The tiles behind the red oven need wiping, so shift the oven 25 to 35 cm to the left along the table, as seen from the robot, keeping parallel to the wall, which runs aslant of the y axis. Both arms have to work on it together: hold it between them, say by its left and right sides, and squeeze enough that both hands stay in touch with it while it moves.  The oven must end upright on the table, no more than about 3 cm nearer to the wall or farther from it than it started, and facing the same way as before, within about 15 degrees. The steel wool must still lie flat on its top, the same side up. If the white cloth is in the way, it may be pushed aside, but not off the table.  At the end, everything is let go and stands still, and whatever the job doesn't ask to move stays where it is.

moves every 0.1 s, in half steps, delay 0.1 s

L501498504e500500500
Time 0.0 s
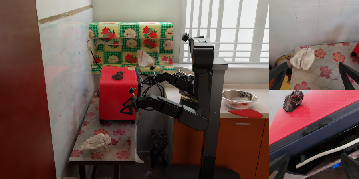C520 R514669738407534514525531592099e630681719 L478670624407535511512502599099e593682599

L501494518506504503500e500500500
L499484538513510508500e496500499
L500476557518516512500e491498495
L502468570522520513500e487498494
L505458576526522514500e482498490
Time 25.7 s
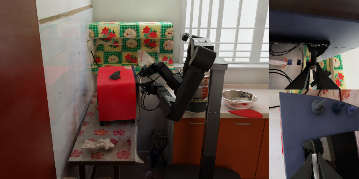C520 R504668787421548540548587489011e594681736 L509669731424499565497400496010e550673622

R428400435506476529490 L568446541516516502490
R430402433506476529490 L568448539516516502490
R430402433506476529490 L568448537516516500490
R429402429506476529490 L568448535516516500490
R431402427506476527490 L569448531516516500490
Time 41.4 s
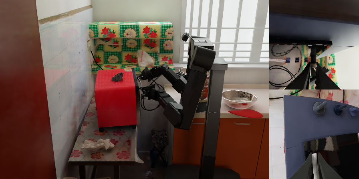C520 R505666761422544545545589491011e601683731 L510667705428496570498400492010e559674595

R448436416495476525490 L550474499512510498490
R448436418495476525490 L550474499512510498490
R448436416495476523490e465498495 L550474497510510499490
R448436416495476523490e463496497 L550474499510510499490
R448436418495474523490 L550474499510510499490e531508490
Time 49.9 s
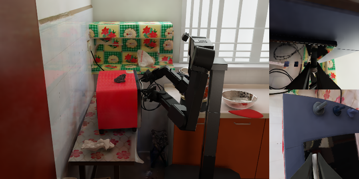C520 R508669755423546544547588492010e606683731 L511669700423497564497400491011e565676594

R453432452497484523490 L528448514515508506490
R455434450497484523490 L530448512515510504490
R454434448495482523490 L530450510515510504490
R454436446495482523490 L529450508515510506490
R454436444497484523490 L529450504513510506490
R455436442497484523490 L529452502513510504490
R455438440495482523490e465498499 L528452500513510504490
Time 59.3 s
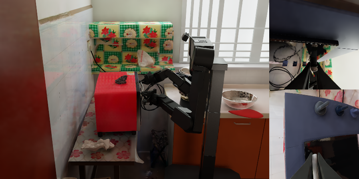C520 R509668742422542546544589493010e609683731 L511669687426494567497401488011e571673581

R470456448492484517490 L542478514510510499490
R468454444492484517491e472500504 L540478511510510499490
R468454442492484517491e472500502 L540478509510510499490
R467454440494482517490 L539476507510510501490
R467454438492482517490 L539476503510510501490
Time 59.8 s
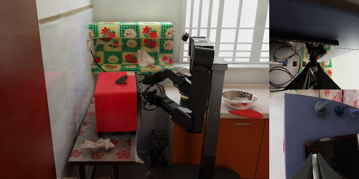C520 R510669742422542546544589492010e610683732 L511669687426494567498401488011e572673581

R466454434492482517490 L536476501510510499490
R465454434492482517491 L536476499508510501490
R466454432492482517491 L536476499508510501490e520500487
R464454430490482518491 L536476497508508501490e522500487
R466456430490482518491 L536478495508508499490
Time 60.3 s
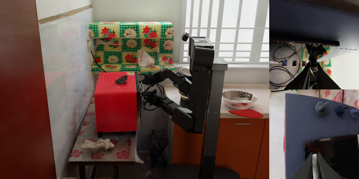C520 R510668741422542547544590493010e610683732 L511669686426493567498401487011e572673581

R464456430490482518491 L536478497508508499490
R466456428490482518491 L536478495508508499490
R466456428490482516491 L536478495508508501490
R465458426490482516491e465500493 L536478495508508501490
R463458426490482518491e465500495 L536480495506508499490
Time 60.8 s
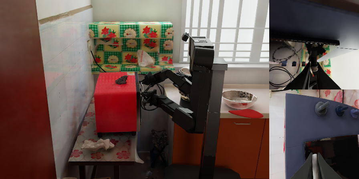C520 R510668740423542548544590493010e609683731 L511669685426493567498401487011e573673580

R462456429490480518490 L534480495506508499490
R462458429490480516491 L534478495506508501490
R462458429490480516491 L536480495506508501490
R461458427490480516491 L533480493508508499490
R461458425490480516491 L533480493508508499490
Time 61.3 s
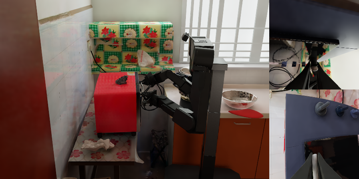C520 R510668739423541548544590493010e609683731 L511669683426493567498401487011e573672578

R461458425488480516491 L533480493506508499490
R461458425488480516491 L533482493506508499490
R461458425488480516491e462500491 L533482493506508501490e524498484
R461458425490480518491e463500495 L533482493506508501490e526498484
R459456427490480518491 L533482493506508499490
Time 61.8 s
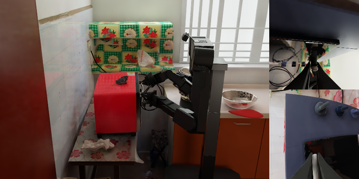C520 R510668737423542548544590492010e609683730 L510668681426492567498401486011e574672577

R460458429490480516491 L534484495506508499490
R462458429490480516491 L534484495506508499490
R461458427490480516491 L533484493506508499490
R461458425490482516491 L533484493506508499490
R461458425488482516491 L533484493506508499490
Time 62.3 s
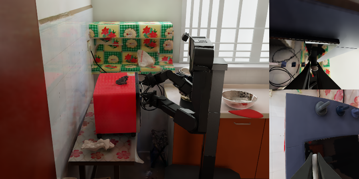C520 R510668735423541548543590493010e608683730 L510668680426492567498401486011e575671576

R459458425488480516491e459500494 L533484493506508499490
R459458425488480516491e459500496 L533484493504508499490
R459458427490480516491 L531484494504508499490e524496486
R459460427490480516491 L532484496506508499490e524498486
R459460427490480516491 L531486494506506499490
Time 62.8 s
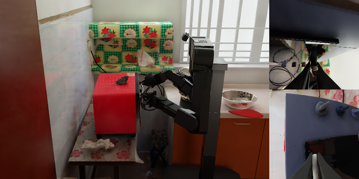C520 R510668733423541549544590493010e608683730 L510668678427493568498401487011e576671574

R500500500500500500490 L500500500500500500490
R500500500500500500490 L500500500500500500490
R499498506 L508502511
R497496506 L508500511
R494494503 L506498511
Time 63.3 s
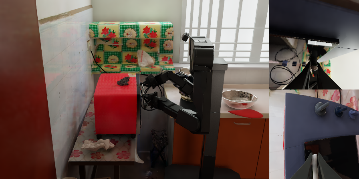C520 R512670733424543549545589493010e610683730 L512670677427494568496401487011e578671574

R494494501 L503498510
R494494501 L503498510
R487486494497496505491 L508494511
R482480484495494507490 L512490512504504499490
R475474477493492511490 L516486516506506499490
R470468474494490513490 L518482516506508501490
R465464469492488513490 L520480515506508501490
R462460463492486515490 L522476515508508501490
R460458459490486516490 L522474515508508501490
R457456455490486518490 L527474516508508501490
R457454455490484518490 L527474516508508501490e513506506
R457456454490484518490e458498506 L529474516508510501490
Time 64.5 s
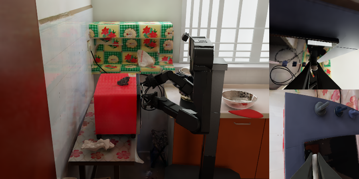C520 R512669733424543548545589492010e609683730 L512670677427494568496401488011e579671574

R459456453490484516490 L527474516510508501490
R463460451492484515490 L530478514508508501490
R463460449492484515491 L530478512508508501490
R464462444492484515491 L530480510508508501490
R464462442492484515491 L529480506508508501490
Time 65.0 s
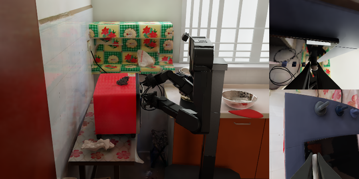C520 R511669733423542548544589492010e608683731 L511669677427494568497401487011e579671575

R463462441492484513491 L529480504508508501490
R463462439492482513491 L529482502506508499490
R463462437490482516491e461500497 L528482500506508501490
R463462435490482516491 L528482498506508501490e521498489
R462464433490480514491 L528482496506508501490e523498489
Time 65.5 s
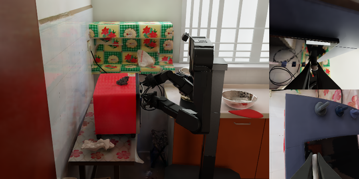C520 R511668733424542549544590492010e608683731 L511669677427493568497401487011e579671575

R462464433490480514491 L528482496506506499490
R500500500500500500491 L500500500500500500490
R500500500500500500491 L500500500500500500490
R499498506 L507502509
R499498504 L508502511
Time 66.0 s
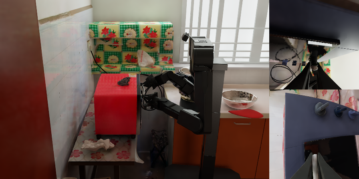C520 R513670732425543550545589492010e610683732 L512671677428495569495401487011e582672574

R496496503 L505498509
R494494501 L503498510
R494494501 L503496510
R487484492497496506491 L506490511504504499490
R479472483495492511491 L510484513506504501490
R474464475494490513491 L512478512506504503490
R468454470490490518491 L516472514508506503490
R463448465491488519491 L518468516508506503490
R460442459489486522491 L520464515510508503490
R457438455489484522491 L520462515511508505490
R457436452489484524491 L522460515511508505490
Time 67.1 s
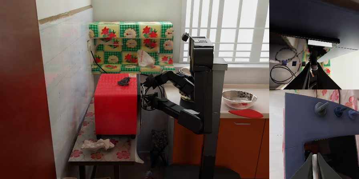C520 R512670732424543549545589492010e610683732 L512670677427494568495401487012e582672575

R459436449489484524491 L524460515511508505490
R459436449489484522491 L527462516511510505490
R460438447489484522491 L528464514511510505490
R460438445489482522491 L528464512509510505490e510502501
R462440443489482522491e458500500 L528466510508510503490e512502498
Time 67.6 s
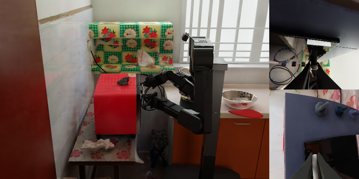C520 R512669732424542549545589492010e609683732 L511670677427493568496401486012e582672575

R463440441489482522491 L527464506510508503490
R465444440489480520491 L529468506510508503490
R465446438489480520491 L531470506510508503490
R467444436489480520491 L531470504508506503490
R467446436489480520491 L531472502508508503490
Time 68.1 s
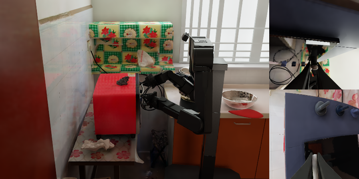C520 R511668731423542548544590492010e608683733 L511669676427493568497401486011e582672575

R466446434489478520491 L530472500508508501490
R466446432491478519491 L530472498508508503490
R466446430491478519491 L530472498508508503490
R466448430488478518491 L530474498508508501490
R466448432488478518491 L530474498506508501490
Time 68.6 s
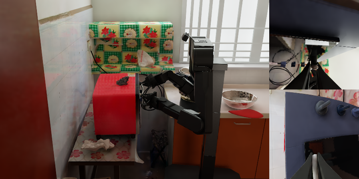C520 R511668730422541547543590493010e608683733 L510668675427492568497401485012e583672574

R466448432488478518491 L530476498506508501490e521498491
R468450430488476518491 L530474498506508501490e521498491
R466450430488476518491 L530476496506506501490
R500500500500500500491 L500500500500500500490
R500500500500500500491 L500500500500500500490
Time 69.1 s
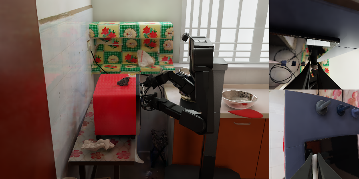C520 R512669729422542546544589494010e609683733 L511669673428493569496401486012e585672573

R499498504 L507500509
R499496504 L508500511
R496494503 L506498511
R496492501 L503496510
R494492501 L503496510
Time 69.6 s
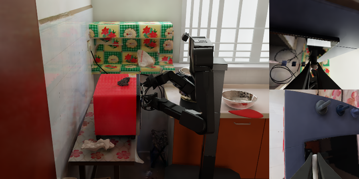C520 R512669729422543546545589493010e609683733 L512670673427494568496401486011e585672573

R494492501e503504475 L503496510
R494492501e497500505 L503496510
R496494501e497502482 L503496510
R492490503e492498517 L501494510
R494490499e494502483 L499492508
R492488501e490498512 L499492508
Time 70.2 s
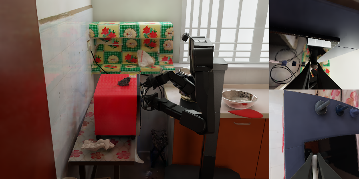C520 R512670729422543545545589494009e610683732 L512670674427494568495401486012e586672574

R494490497497502505491e493504481 L499492508
R492488499e491498511 L499492506
R495490497494504503491e493504481 L499492504
R494490499e492498513 L499492504
R495492495497502505491e497502480 L499494504
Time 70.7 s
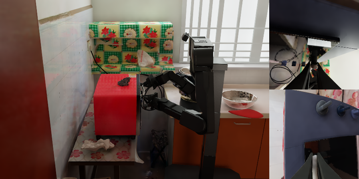C520 R512670730422543545546589494009e610683733 L512670674427494568495401486012e586672574

R496492499e496498513 L499494504
R499494494494504503491e497502480 L501496504
R497494496e494498513 L501496504
R499494496496502503491e499502480 L501496504
R497494496e498498512 L501494504
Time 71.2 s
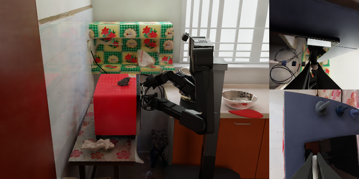C520 R512670730421543545545589495009e609683732 L512670674427494568495401486011e585672574

R499494494494504503491e499502482 L501496504
R499496496e496498515 L501496504
R499496496496504503491e499502482 L502496502
R499496496e496498513 L503496504
R501496494494504503491e499502480 L503496504
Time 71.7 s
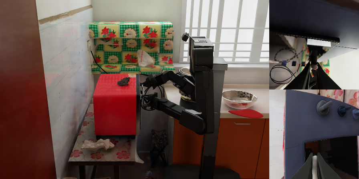C520 R511670730421542545545589495009e610683733 L512670674427494568495401486011e585672574

R499496496e496498515 L500496502
R501498496494504501491e499502480 L502496502
R499496496e496498513 L503496504
R499496496496504503492e499502480 L500496502
R499494496e496498515 L500496502
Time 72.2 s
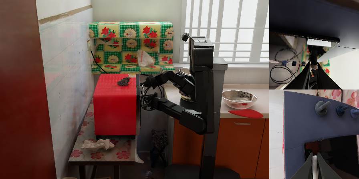C520 R511670730421542545545589495009e609683732 L512670674427494568495401486011e585672574

R501496494494504501492e499502482 L502496502
R499496496e496498515 L502496502
R499496494494504503492e501504480 L502496502
R499494496e498498512 L500496502
R501496494494504503491e501502482 L502496502
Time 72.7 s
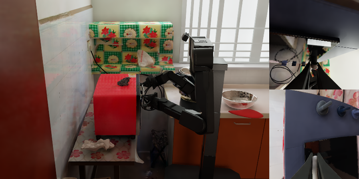C520 R511670730422543545545589495009e610683733 L512670674427494568495401487011e585672574

R499494496e498498512 L500496502
R501496494e499502480 L502496502
R499494496e496498513 L500496502
R499496496e499502482 L502496502
R499494496e496498513 L500496502
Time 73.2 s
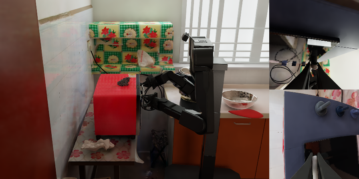C520 R511670730421542545545589494009e610683732 L512670674427494568495401487011e585672574

R501496494e499502480 L500496502
R499494496e496498513 L502496502
R501496496e499502482 L502496502
R499494496e496498513 L502496502
R499496494e499502480 L502496502
